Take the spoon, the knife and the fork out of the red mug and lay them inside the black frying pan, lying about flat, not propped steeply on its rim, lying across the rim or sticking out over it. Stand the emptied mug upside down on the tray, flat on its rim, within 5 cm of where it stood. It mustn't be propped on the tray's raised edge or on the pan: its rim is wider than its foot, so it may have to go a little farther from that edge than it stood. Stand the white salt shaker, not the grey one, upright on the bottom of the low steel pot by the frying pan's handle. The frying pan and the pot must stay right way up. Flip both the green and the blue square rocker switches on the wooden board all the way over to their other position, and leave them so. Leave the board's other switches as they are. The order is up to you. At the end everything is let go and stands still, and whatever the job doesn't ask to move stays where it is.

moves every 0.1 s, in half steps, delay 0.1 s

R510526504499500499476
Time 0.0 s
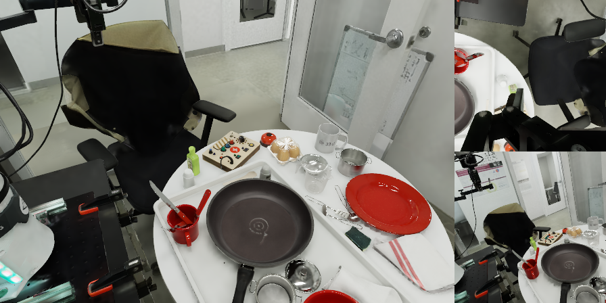C539 R427552409482596521444472578088e369470299

R518552510497498497476
R536598521494498494478
R550634526493494493489
R559662532490492493500
R566674534489492491500
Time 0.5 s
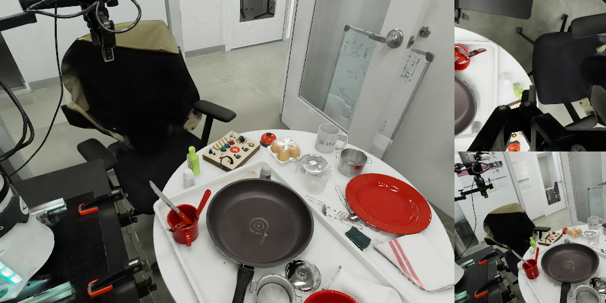C539 R431564412485597520443475579064e375467306

R570678535487492493500
R571678537487492493500
R570678538487490493500
R570676544489490494500
R570676552492492494500
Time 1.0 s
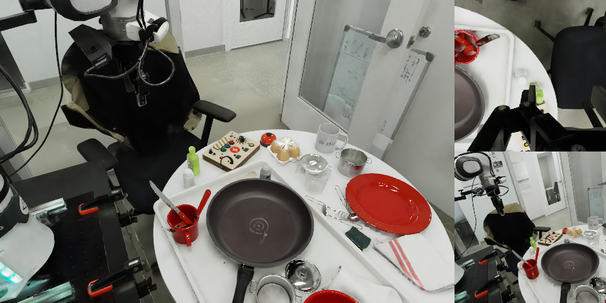C539 R443595416491599512439485578064e396461330

R568676557492494494500
R567680558492496497500
R568682557492498497500
R572684555492498494500
R572684555490498493500
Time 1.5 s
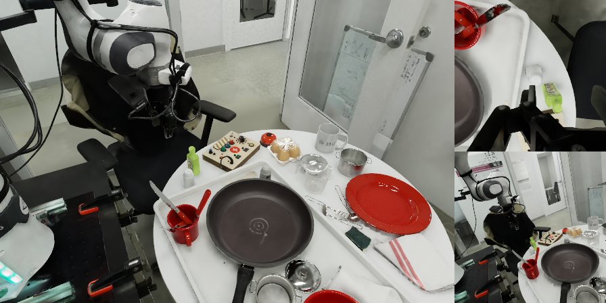C539 R454626421495600506435492576064e424471356

R564668552492498491500
R560652551493496493500
R550618543495498491500
R545590535496498493500
R533554526499500493500
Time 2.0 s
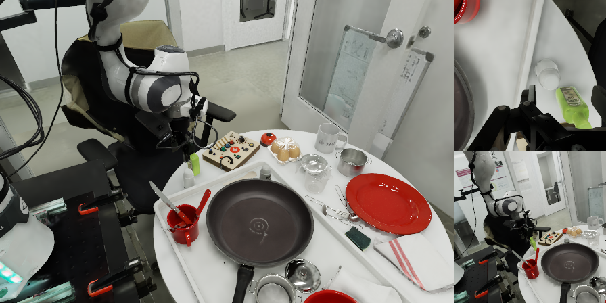C539 R463653427497600500433498575064e438491376

R522526520
R517508514
R513498510
R510496507
R507498504
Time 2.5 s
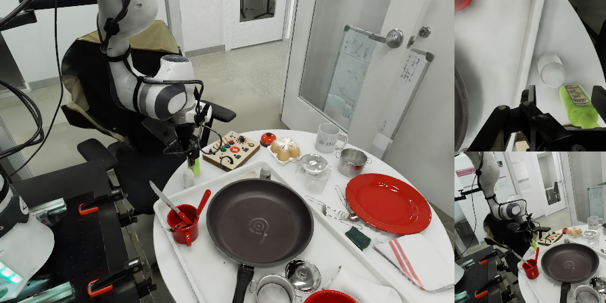C539 R466659430498600500433499574064e439497380

R506498503
hold
hold
hold
hold
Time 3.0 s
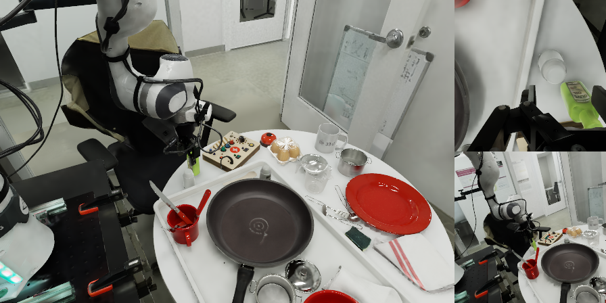C539 R467658430500600500433500575064e439498381

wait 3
R499526499
R497552497
R497578497
R497596497
R500594500
R501584504
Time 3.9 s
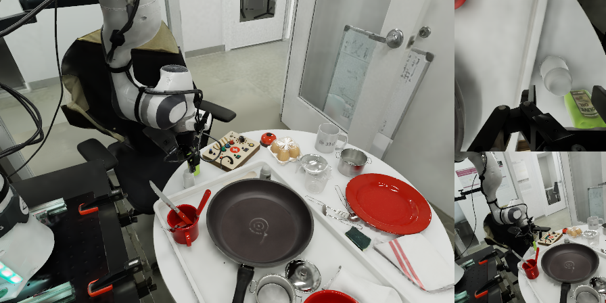C539 R466667429500600500434500575064e440504384

R504558507
R505532509
R505514509
R504504507
R501502504
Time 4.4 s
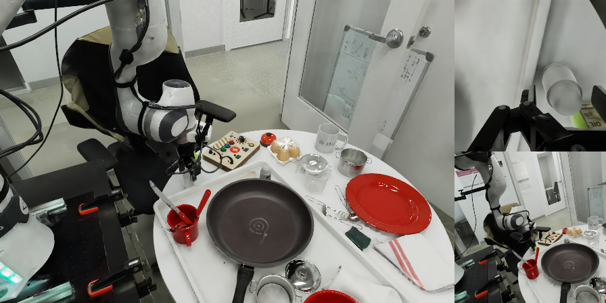C539 R466676429500600500433500575064e442512387

hold
hold
hold
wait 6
R500498500499500501460
R500498500499500501460
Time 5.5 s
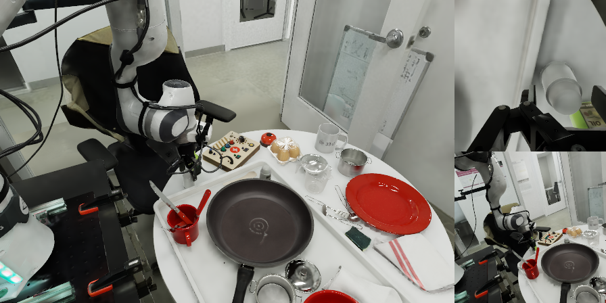C539 R467676430500600500433500574063e442512387

R500498500499500501460
R499500499499500501460
R499500499499500501460
R497500497499500501463
R497500497499500501463
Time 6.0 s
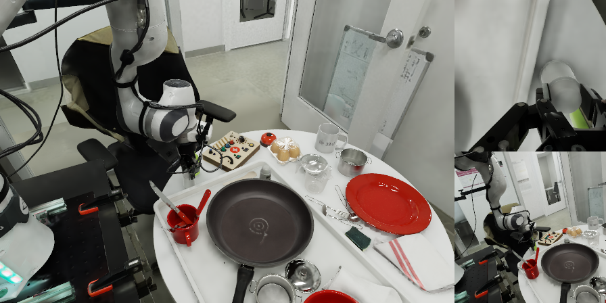C539 R467676430500600500433500575036e442512387

R497500497499500501463
hold
hold
hold
hold
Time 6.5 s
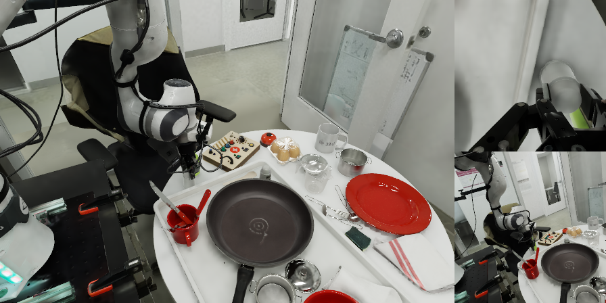C539 R467676430500600500434500575036e442512387

R499470496
R499440496
R514400486
R529362475
R560354445
R589358417
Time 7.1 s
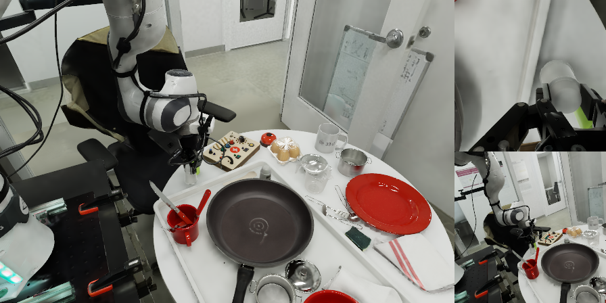C539 R470667429500600498434501575036e442505383

R608380390
R618398378
R616420369504496501490
R609434368506494500490
R600450362504494499490
